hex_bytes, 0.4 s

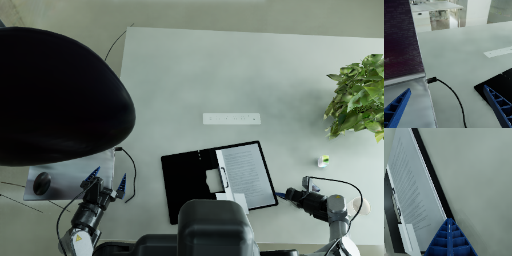R 412 1345 328, -59 69 42, 66 71 -24, 0. L -290 1109 349, 25 25 94, 97 2 -26, 101. Camera 1364, 2 90 44, 100 -2 0

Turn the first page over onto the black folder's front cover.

7F0827836800800800FFF800800800800800800000
